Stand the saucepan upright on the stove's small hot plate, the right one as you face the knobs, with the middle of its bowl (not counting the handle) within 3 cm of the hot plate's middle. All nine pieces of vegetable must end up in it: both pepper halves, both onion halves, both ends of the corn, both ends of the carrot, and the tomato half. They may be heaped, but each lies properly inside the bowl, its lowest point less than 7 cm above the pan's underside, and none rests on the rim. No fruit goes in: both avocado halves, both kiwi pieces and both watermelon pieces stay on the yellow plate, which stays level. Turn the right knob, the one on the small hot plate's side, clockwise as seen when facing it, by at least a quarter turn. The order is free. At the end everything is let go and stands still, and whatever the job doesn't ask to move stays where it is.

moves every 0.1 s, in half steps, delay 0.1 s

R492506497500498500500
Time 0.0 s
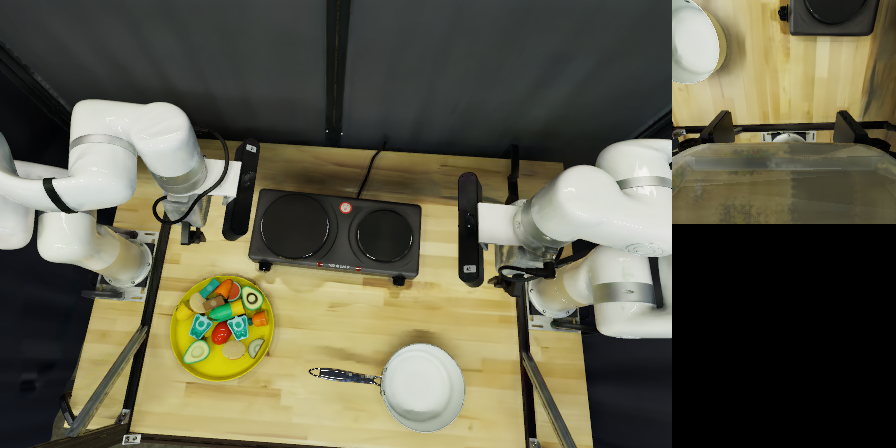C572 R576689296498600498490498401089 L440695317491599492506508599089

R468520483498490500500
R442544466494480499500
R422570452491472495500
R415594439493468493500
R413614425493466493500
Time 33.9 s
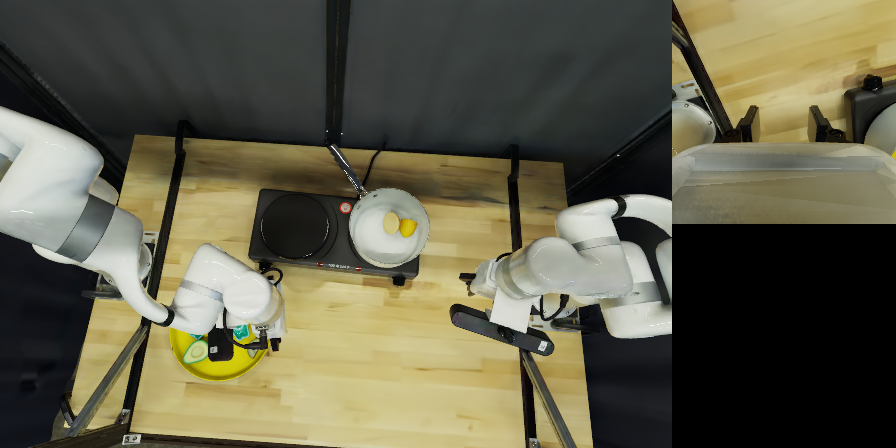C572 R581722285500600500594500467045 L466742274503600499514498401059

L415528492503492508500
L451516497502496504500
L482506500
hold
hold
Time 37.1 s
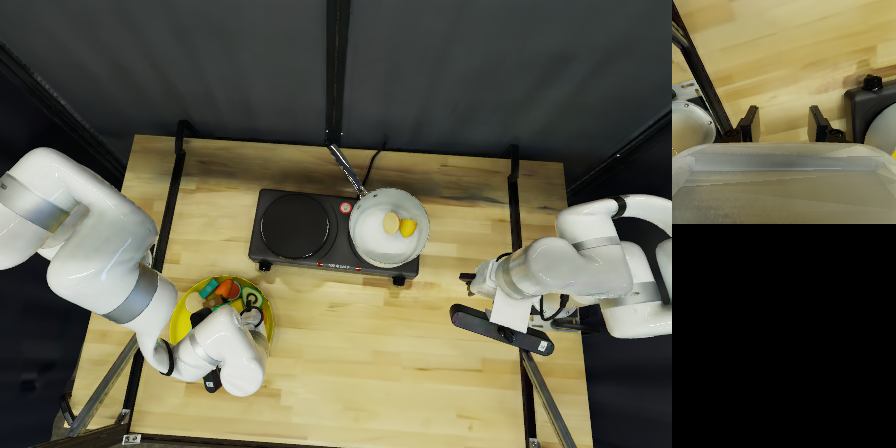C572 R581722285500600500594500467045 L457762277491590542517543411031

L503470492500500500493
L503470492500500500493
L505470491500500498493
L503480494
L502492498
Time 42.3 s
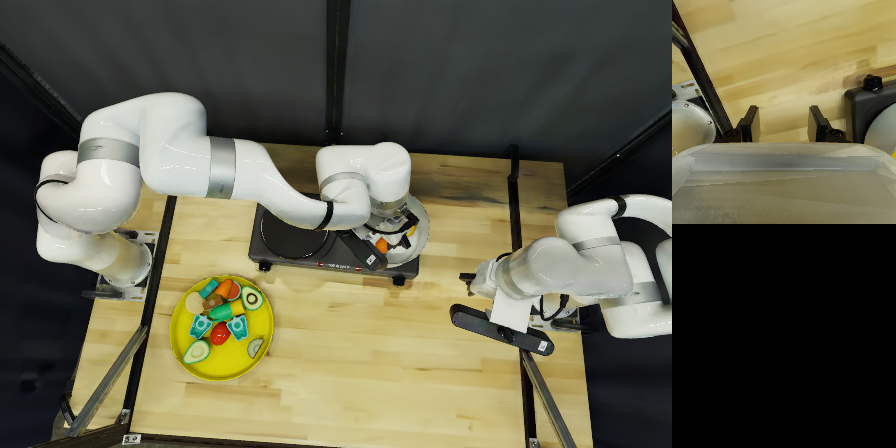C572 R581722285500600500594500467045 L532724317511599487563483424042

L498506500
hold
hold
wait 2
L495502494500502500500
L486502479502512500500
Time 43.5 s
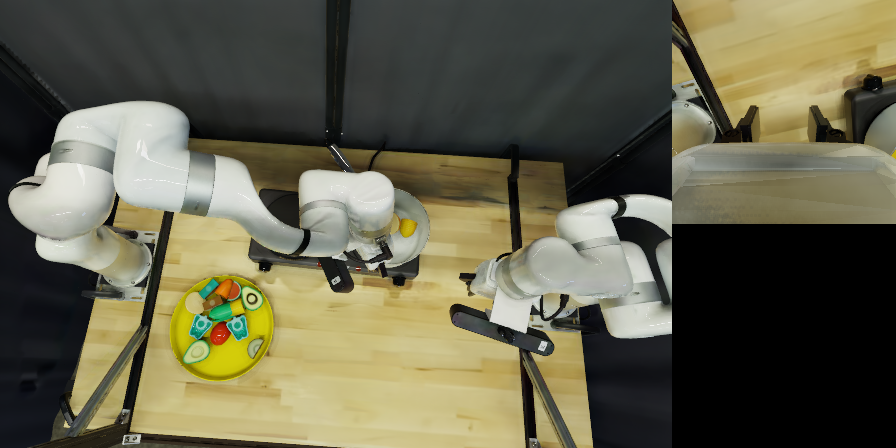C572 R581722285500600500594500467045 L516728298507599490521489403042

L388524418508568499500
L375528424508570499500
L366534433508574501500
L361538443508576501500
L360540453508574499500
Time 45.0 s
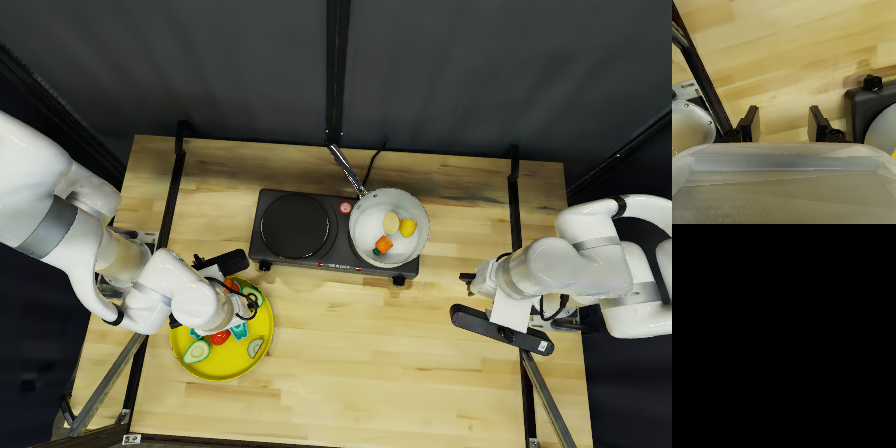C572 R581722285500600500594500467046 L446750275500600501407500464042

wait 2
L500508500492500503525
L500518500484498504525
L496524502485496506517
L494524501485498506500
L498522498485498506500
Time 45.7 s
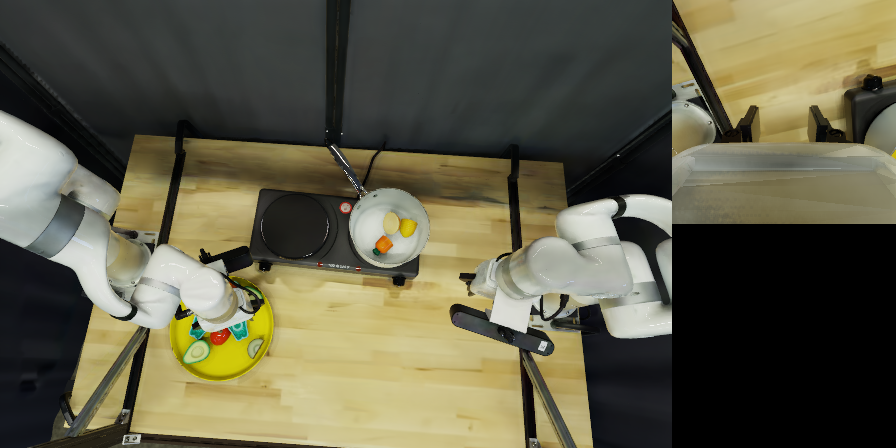C572 R581722285500600500594500467046 L446754274497599488407493465066

L496522500485498506500
L498522498485498506500
L496524498487498506500
L498526496492498503500
L498528496
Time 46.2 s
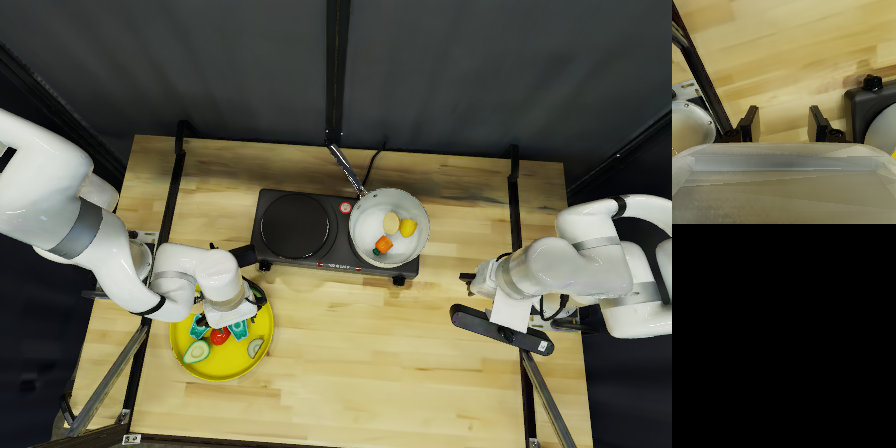C572 R581722285500600500594500467046 L446760273494597475408485465066

L495528494
L493524495
L496522496
L498514498500500502493
L498508500500500502493
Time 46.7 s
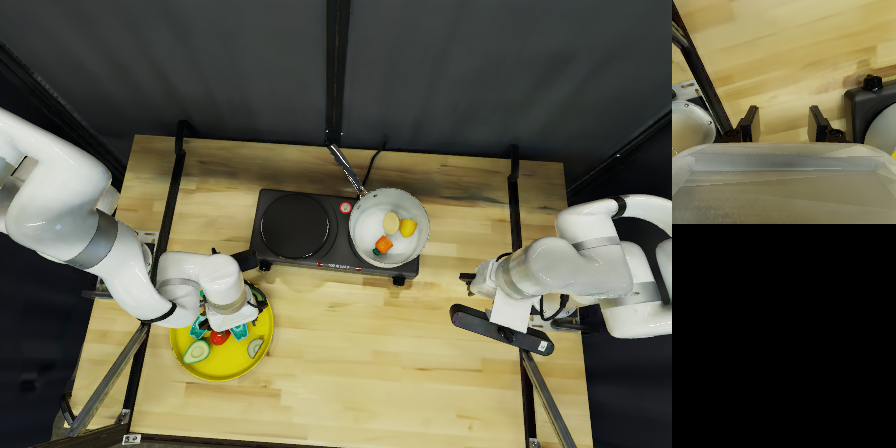C572 R581722285500600500594500467046 L445765272493597475408484465065

L500502500500500500487
L500500500500500500487
L500500500500500500487
L498502500500498500487
L498502500500498500487
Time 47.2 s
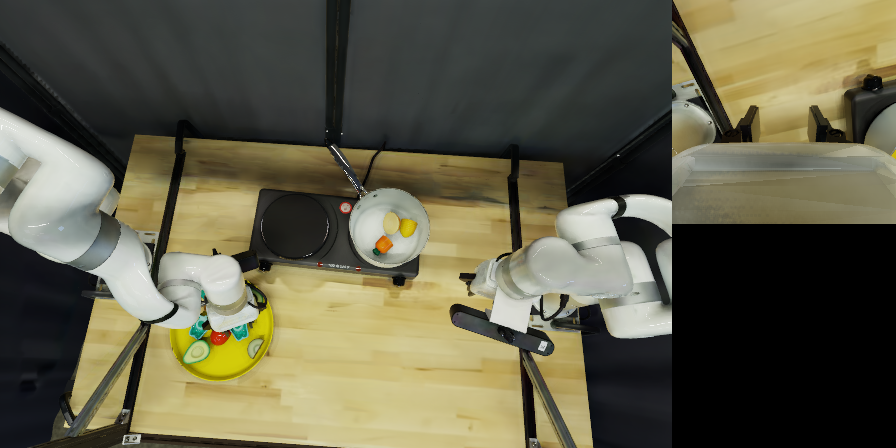C572 R581722285500600500594500467046 L446765271494597475408485465047

L498502502500500500487
L498490502500500500493
L498478504500500500493
L502470504500500500493
L502474504
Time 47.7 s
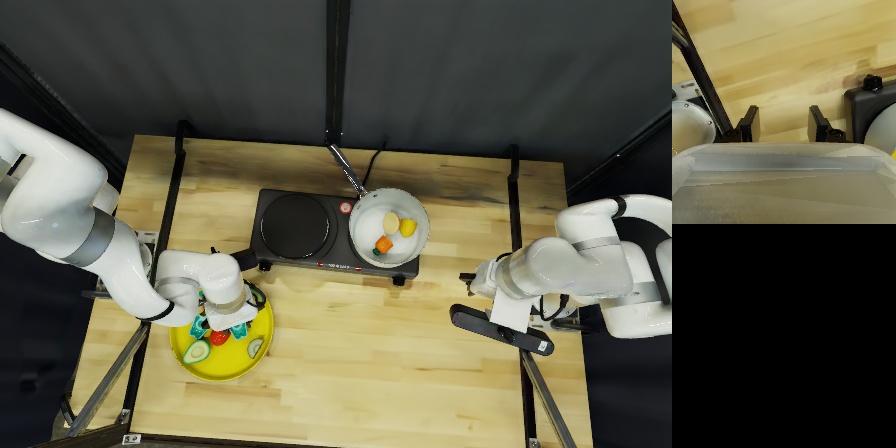C572 R581722285500600500594500467046 L445761272493597475408484465047

L504474502
L504472502
L504470504
L504470504
L504476502
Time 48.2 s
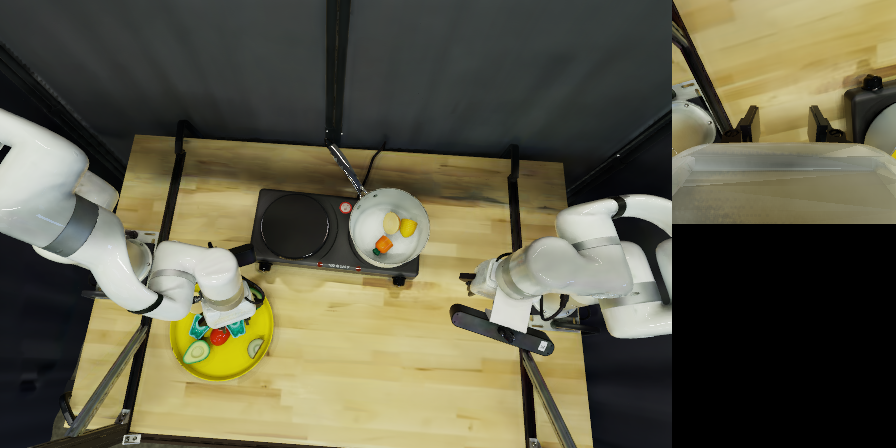C572 R581722285500600500594500467046 L445755273492597476408484465047

L504488500
L502496500
hold
hold
L504498502
L514492500500494500490
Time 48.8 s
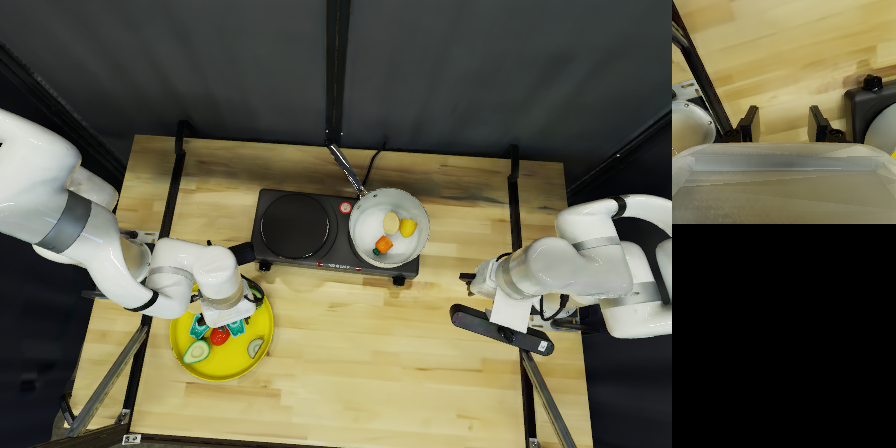C572 R581722285500600500594500467046 L446753273493597475408484464047

L526486497500488502490
L540480497502484504490
L552476498502478504490
L564470499502474504490
L573468504503470506490
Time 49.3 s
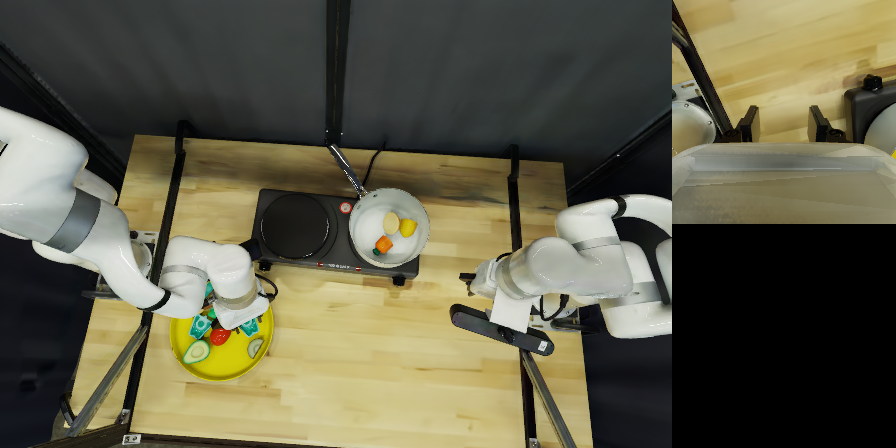C572 R581722285500600500594500467046 L457748273494597476417482448047

L583464507503466506490
L588462512505462507490
L593458518507458507490
L597456525507456505490
L598458531507456505490
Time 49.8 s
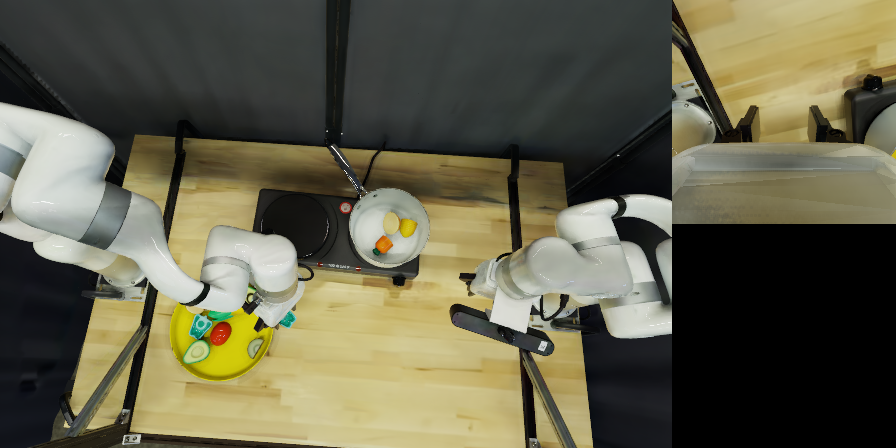C572 R581722285500600500594500467046 L479737277496598479445480419047

L599460539509454505490
L598462545509452505490
L592462552509450505490
L589462558508450503490
L583466561508450503490
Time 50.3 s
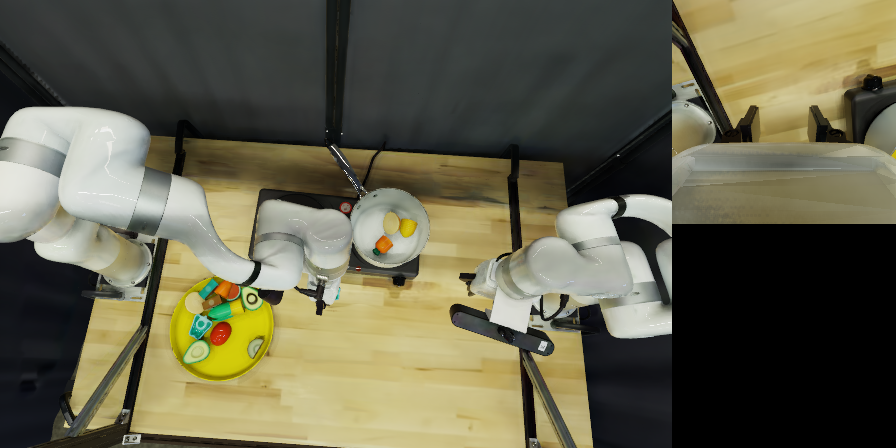C572 R581722285500600500594500467046 L503727291498599486490486401047

L576468564510452503490
L568472565510454503490
L560474566508454501490
L554478564508458501490
L545480559508462501490
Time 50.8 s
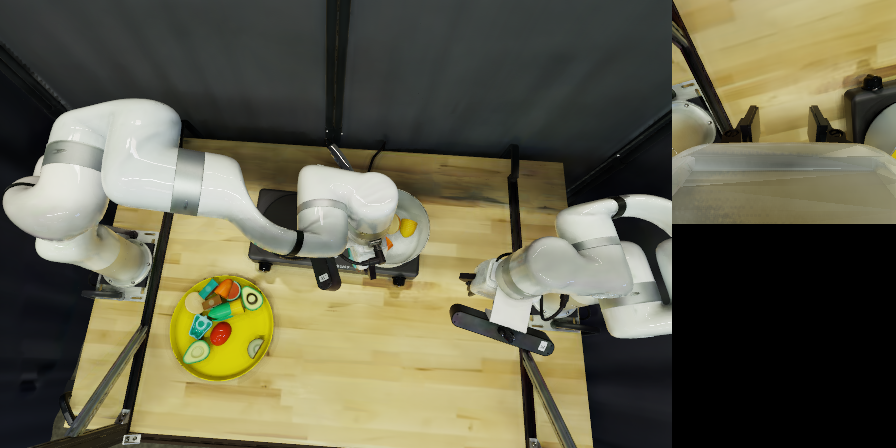C572 R581722285500600500594500467046 L519720308499600495535495406047

L536482552506466499490
L529486545506472499490
L522490538506478499490
L515494526504484500490
L508496517502490500490
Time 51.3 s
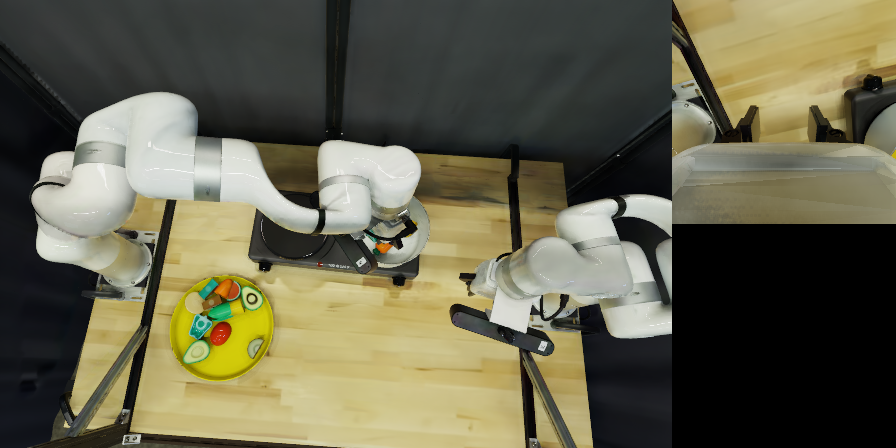C572 R581722285500600500594500467046 L526716320500600500557500418047

L505498506
hold
hold
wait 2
L502532500
L504600502
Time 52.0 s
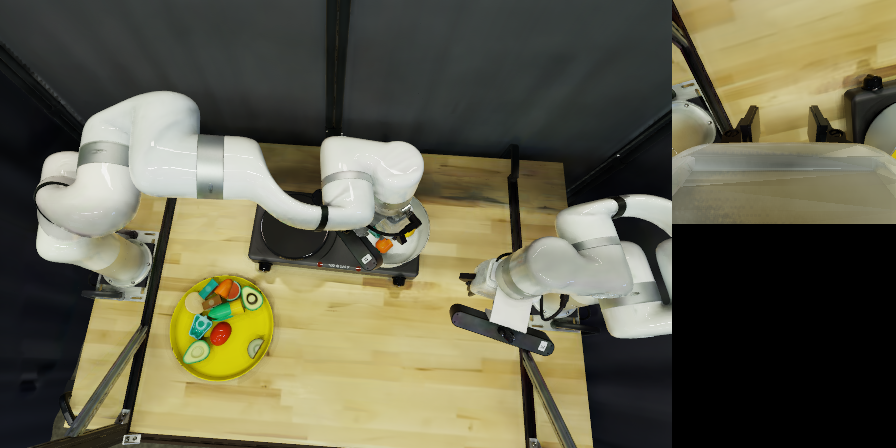C572 R581722285500600500594500467046 L527717320501600501559500419047

L494656501
L482636500499500506490
L484562500
L498510500
hold
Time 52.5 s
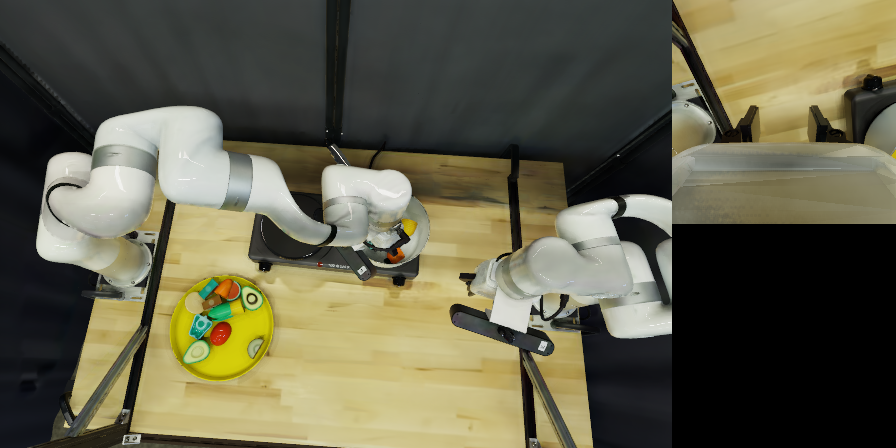C572 R581722285500600500594500467046 L526741320499600500559500419047

hold
hold
hold
hold
L500498500500500500514
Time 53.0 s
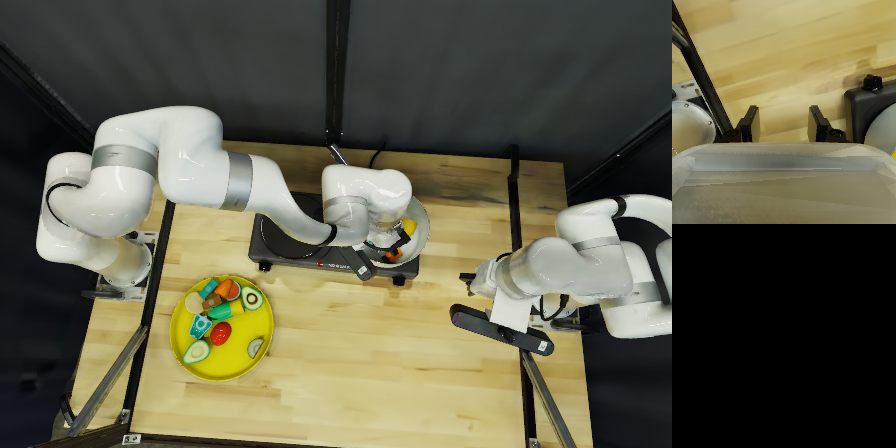C572 R581722285500600500594500467046 L526741320500600500559500419047

L500498500500500500512
L500498500500500500509
hold
hold
hold
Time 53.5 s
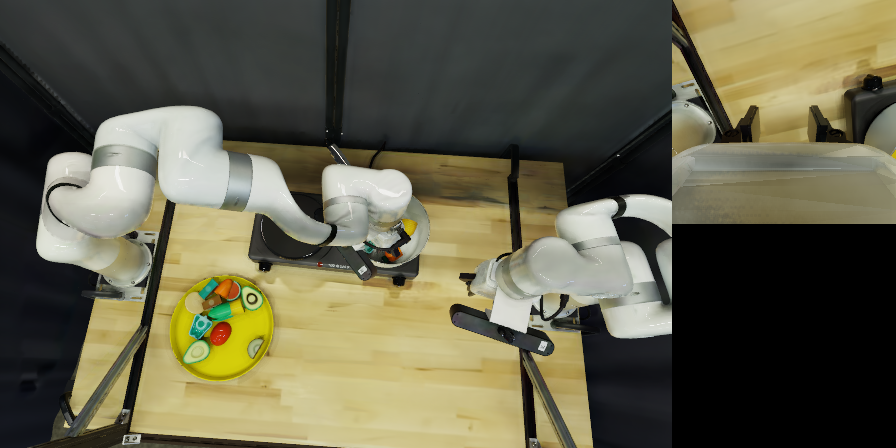C572 R581722285500600500594500467046 L526741320500600500559500419057

hold
L502464500
L502396500
L506376499
L510428501501500494500
L502486500
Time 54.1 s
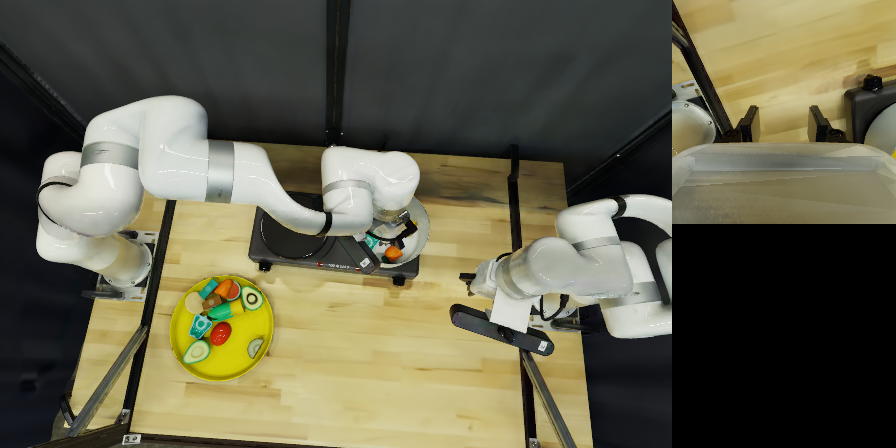C572 R581722285500600500594500467046 L526723321500600500559500419057

hold
hold
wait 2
L498502496
L486506481498502502500
L470512463498504504500
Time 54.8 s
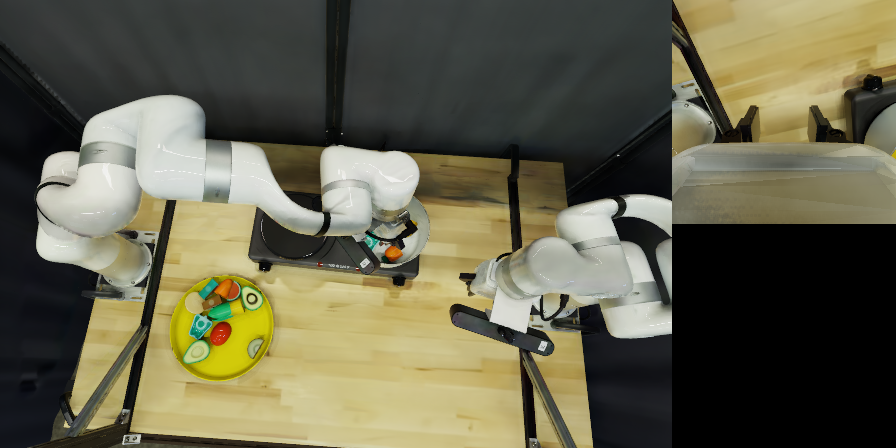C572 R581722285500600500594500467046 L525724319499600500558500419057

L452516449499506506500
L434522437499508508500
L420526431499508508500
L401532429499510510500
L387536430501510512500
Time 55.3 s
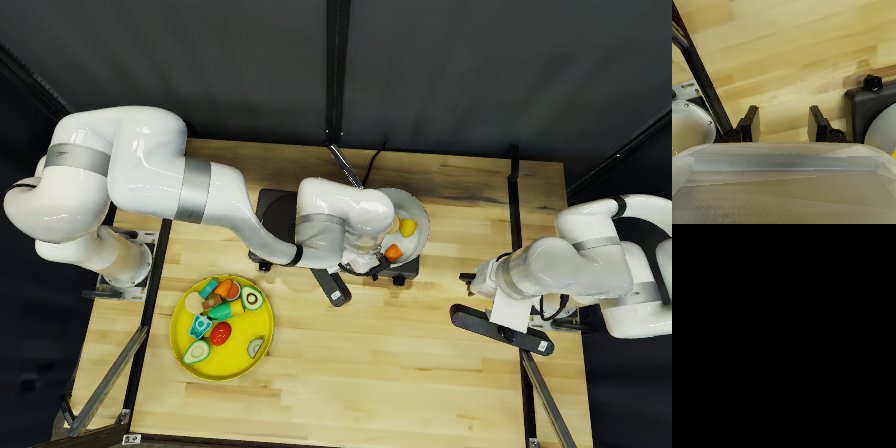C572 R581722285500600500594500467046 L507730302492600499552503415057

L376540434501510512500
L366542441501510512500
L362542451501510512500
L363544461501510512500
L368544473503508512500
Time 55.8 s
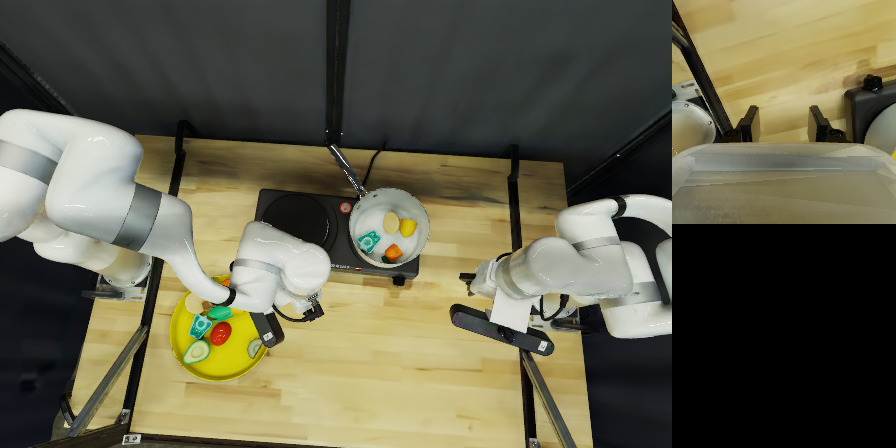C572 R581722285500600500594500467046 L470742286481598502543510410057

L377540482503508510500
L390536490503508508500
L409530496503506508500
L434522499503504506500
L462512500
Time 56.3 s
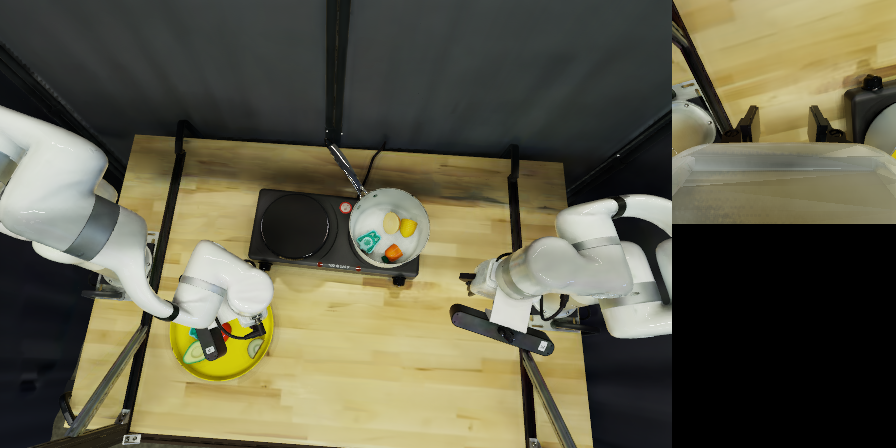C572 R581722285500600500594500467046 L448750284476597506537515408057

L484504500
hold
hold
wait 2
L497506494501500510493
L494512487504498520494
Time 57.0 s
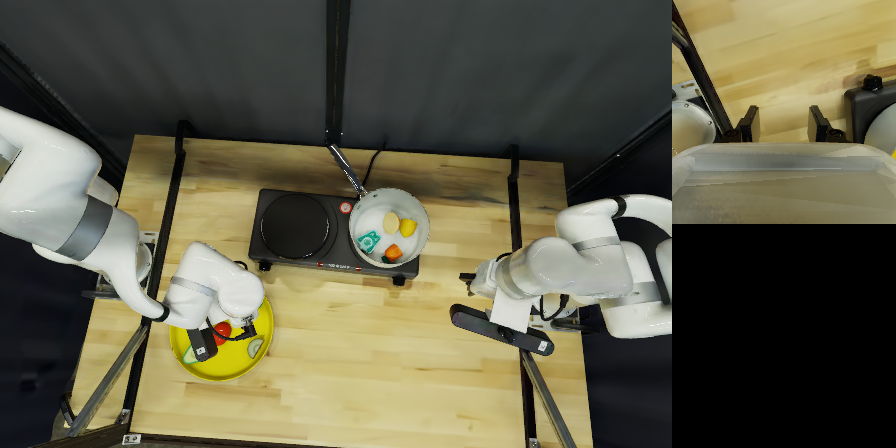C572 R581722285500600500594500467046 L445751283473596506537517408056

L494518487506498521495
L493520489504498522500
L491520491504498522500
L491520495506498521500
L490524499503498512500
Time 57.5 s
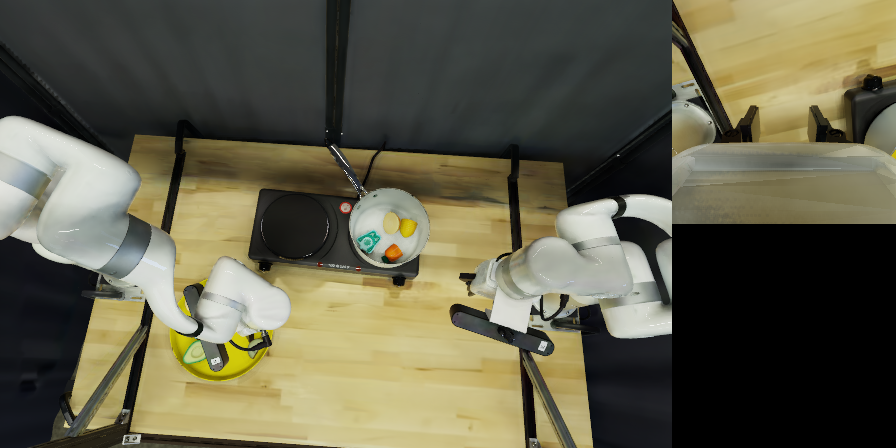C572 R581722285500600500594500467046 L443756281453588510534529411051

L490526501
L484526504
L484526504
L484522504
L486518504
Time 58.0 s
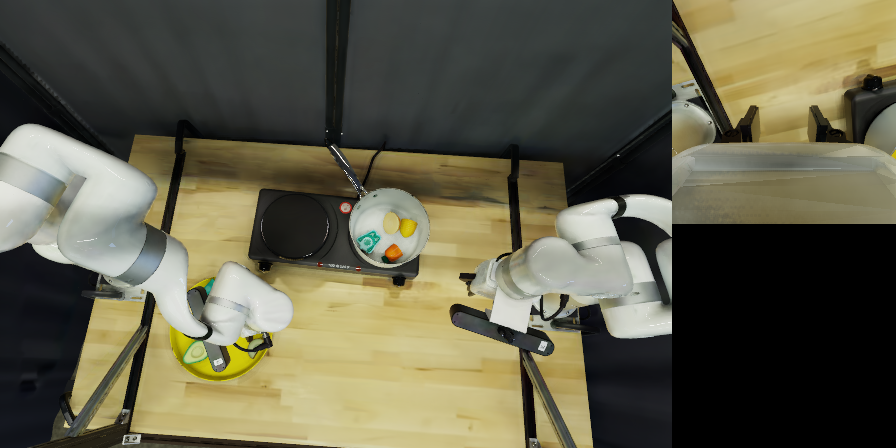C572 R581722285500600500594500467046 L440762281453588510534529411051

L492512503500500502493
L496506500500500502493
L498502500500500500487
L500500500500500500487
L500500500500500500487
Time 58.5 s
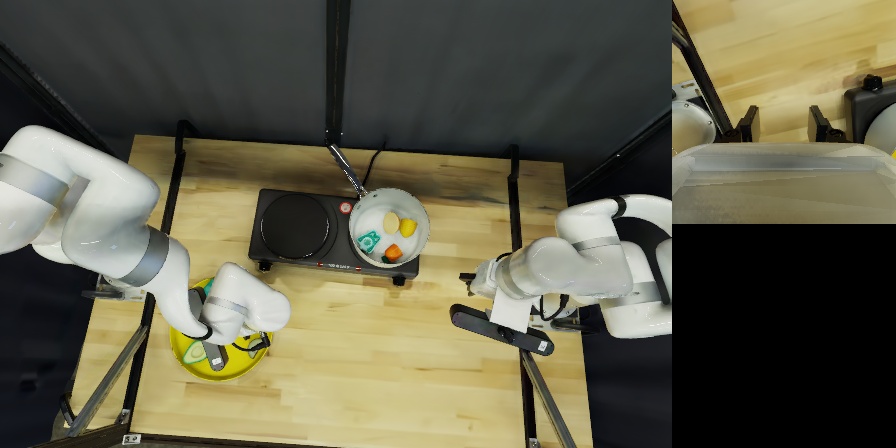C572 R581722285500600500594500467046 L439763281452587510534529411037

L500500500500500500487
L502488500500500500487
L506478499500500500487
L510472497500500500487
L510472499500500500493
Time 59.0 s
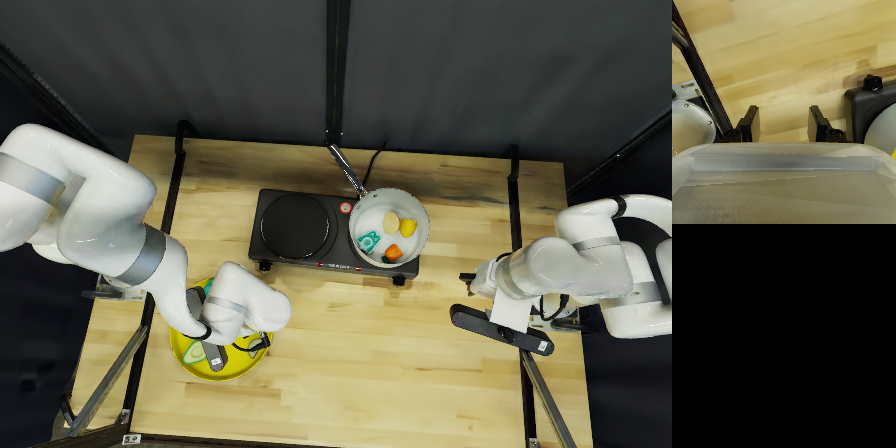C572 R581722285500600500594500467046 L439760281452587511534530411033

L512472499500500498493
L510470497500500498493
L510470497
L508482499
L504494500
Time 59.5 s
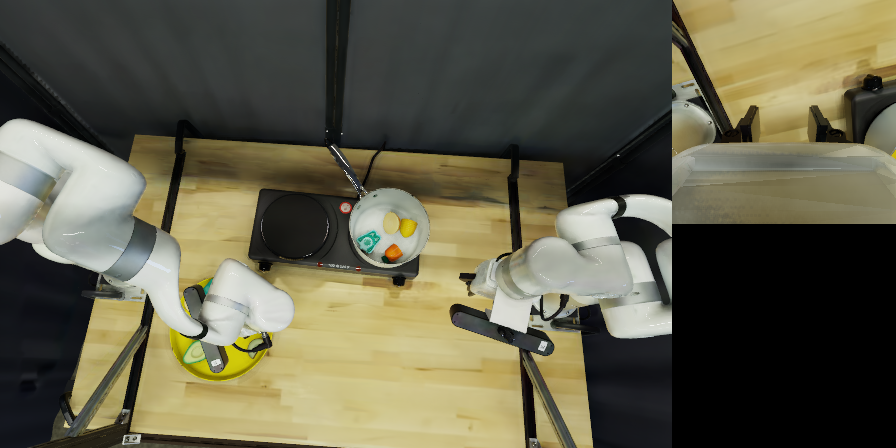C572 R581722285500600500594500467046 L441753281452587510534529411033

hold
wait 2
L524494501499498494490
L587482502494496483490
L664460510490492465490
L723434531488486451490
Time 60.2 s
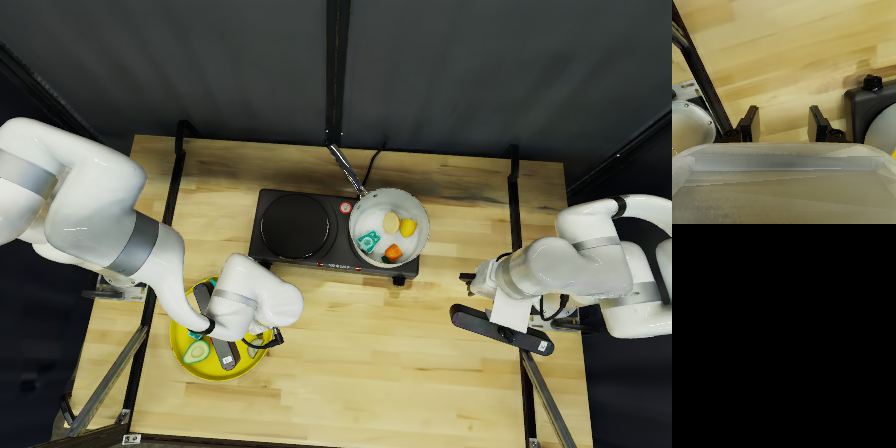C572 R581722285500600500594500467046 L459749282464593506540521411033

L754402560489484441490
L758376592495484436490
L734360614499484440490
L693362621502486445490
L643382605503488457490
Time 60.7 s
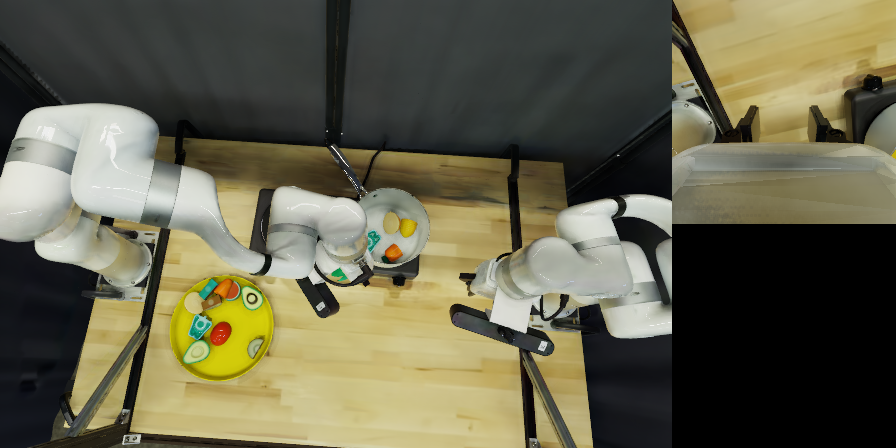C572 R581722285500600500594500467046 L522717307519598501555490417033

L580426565503492475490
L531472525501498490490
L504498504
hold
hold
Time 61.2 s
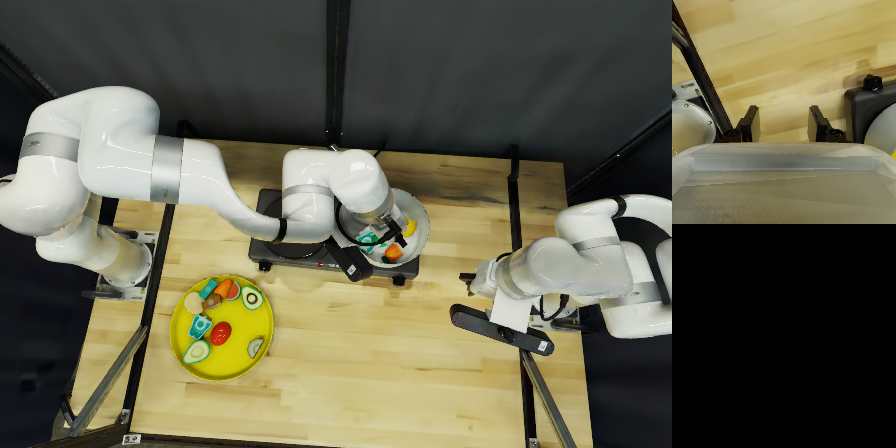C572 R581722285500600500594500467046 L531708316529596502556485419033

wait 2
L504518500
L508564501
L504616502
L492644501
L486634500
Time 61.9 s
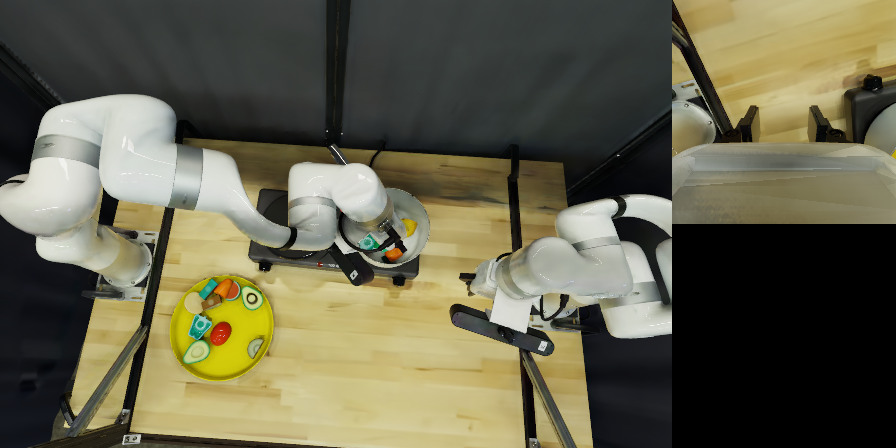C572 R581722285500600500594500467046 L534726316531595502556484419033

L484590500
L490540499
L498506500
hold
hold
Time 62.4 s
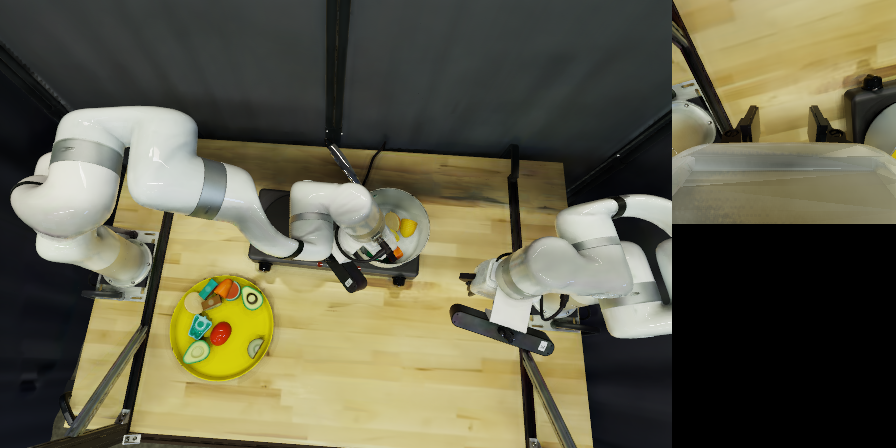C572 R581722285500600500594500467046 L531738316529596502556485419033

hold
L500500500500500500514
L500498500500500500512
L500498500500500500509
hold
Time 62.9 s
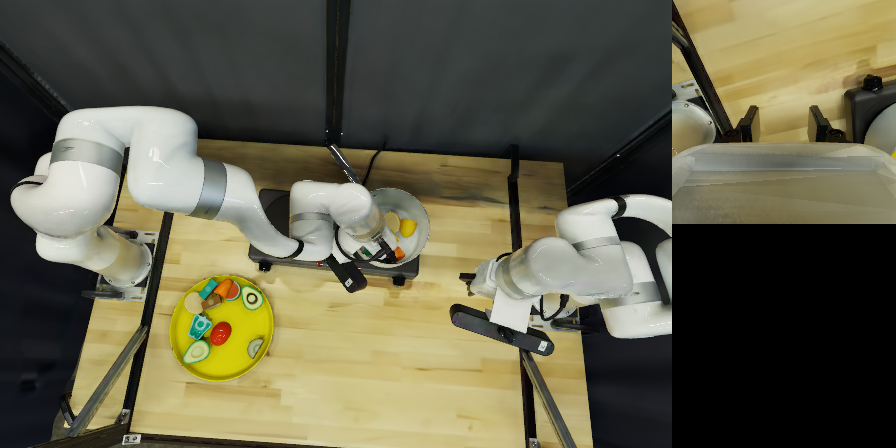C572 R581722285500600500594500467046 L532737316529596502556485419044

hold
hold
hold
hold
hold
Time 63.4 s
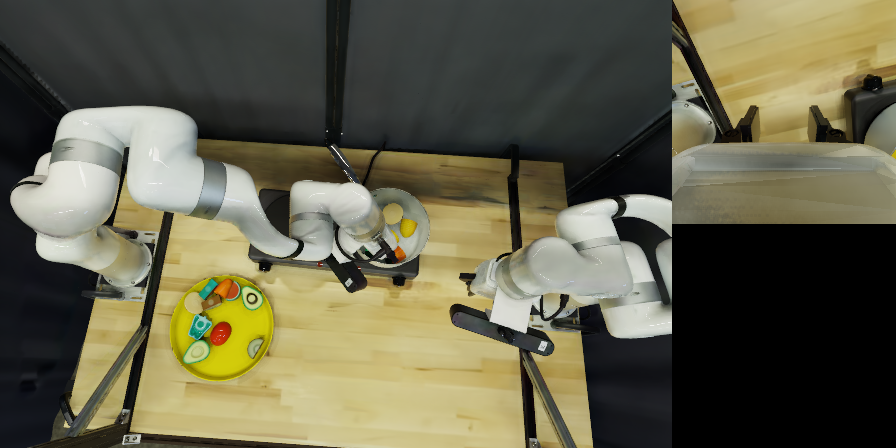C572 R581722285500600500594500467046 L531737316529596502556485419044

L502472500
L502422500
L504404500
L506442499
L502488500
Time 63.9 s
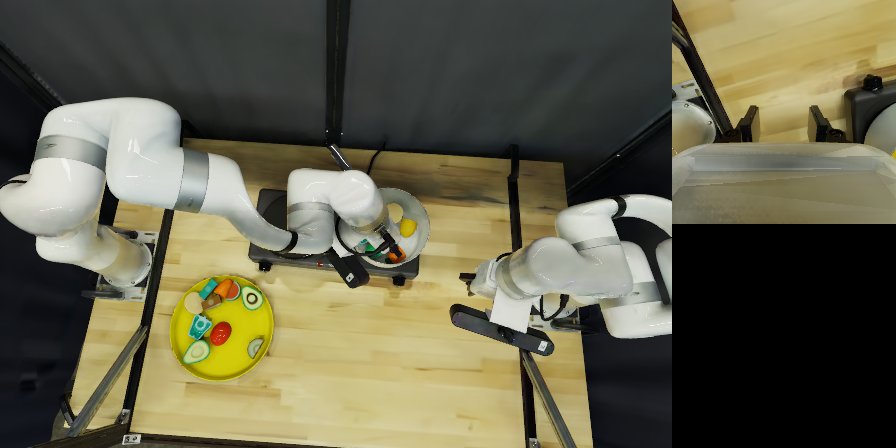C572 R581722285500600500594500467046 L532723316529596502556485419044

L500504498
hold
hold
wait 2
L495502493502504502500
L481504472502512502500
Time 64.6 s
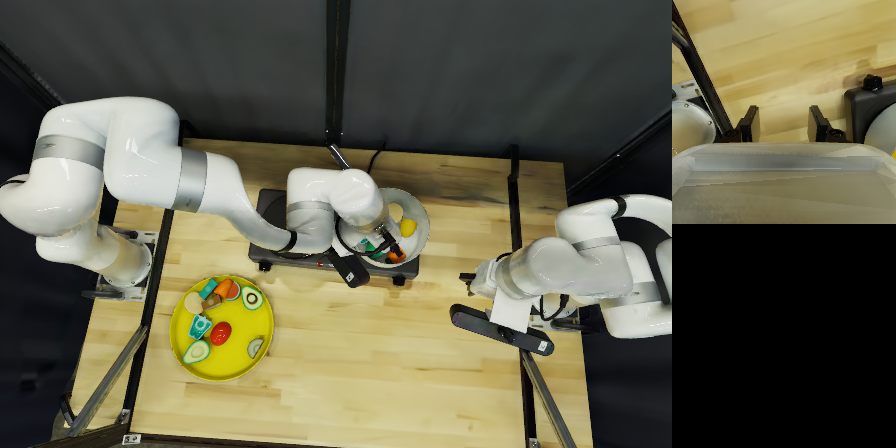C572 R581722285500600500594500467046 L531724315529596503556486418044

L460506446502522504500
L435510425505532506500
L413516409507542507500
L392520400507550509500
L372524400509556509500
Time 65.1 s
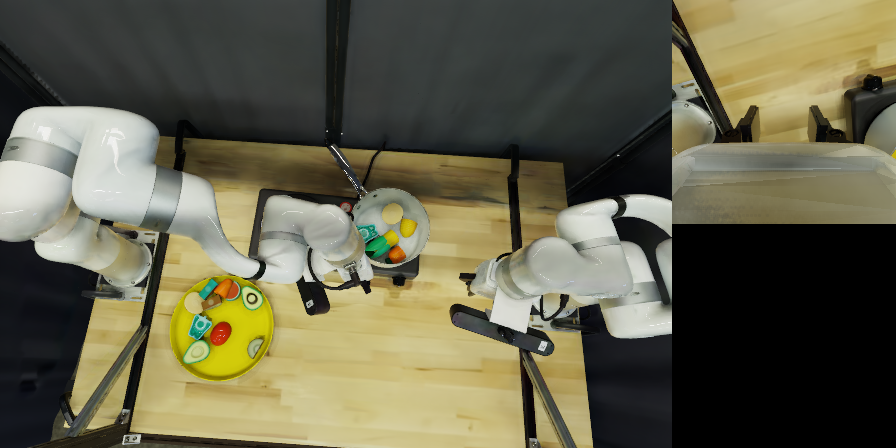C572 R581722285500600500594500467046 L513728294523597498524493403044

L354532404509560511500
L337540414509562511500
L329544429509564511500
L323550446507566511500
L327552463507564509500
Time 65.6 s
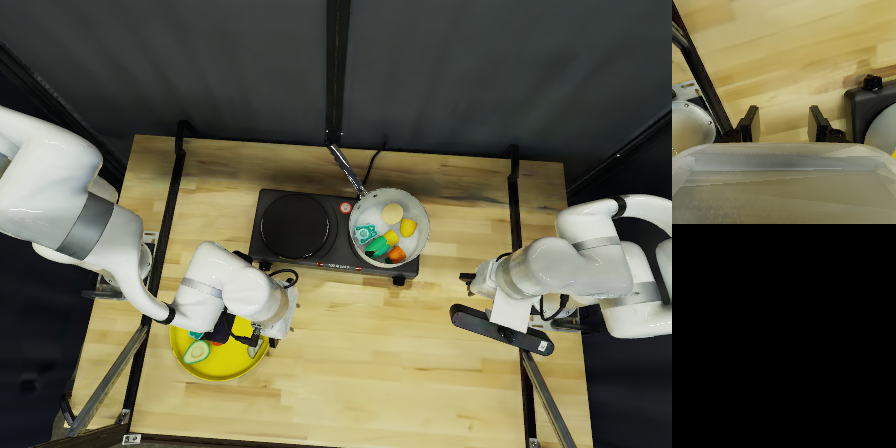C572 R581722285500600500594500467046 L470739272511599496464500407044

L333554481507562509500
L346554493507558509500
L364552505507550507500
L383548513505544506500
L405542517505538506500
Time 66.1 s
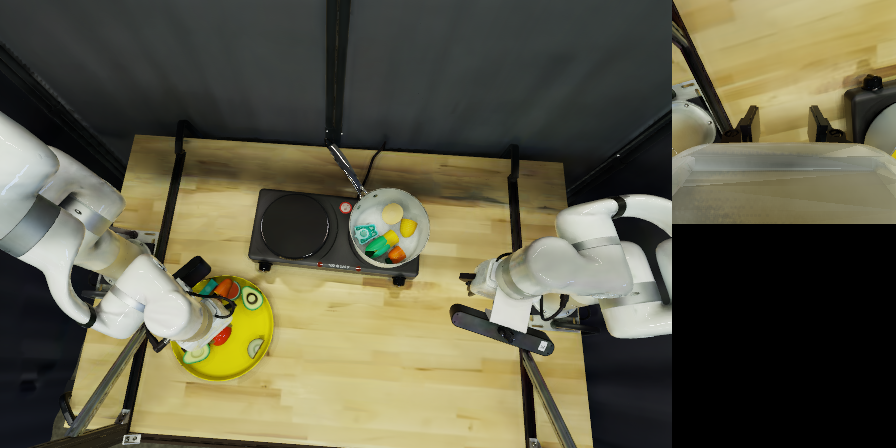C572 R581722285500600500594500467046 L432753270502600499422501438044

L433530516502526504500
L465516510500514502500
L487506506
hold
hold
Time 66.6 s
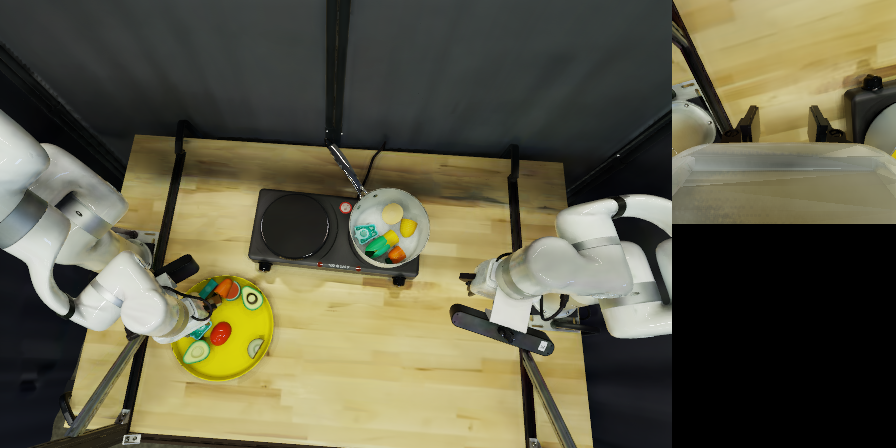C572 R581722285500600500594500467046 L422757272500600500414500449044

hold
hold
L502504498500500500535
L502508498500500500535
L498510500500500500525
L498510502500500500507
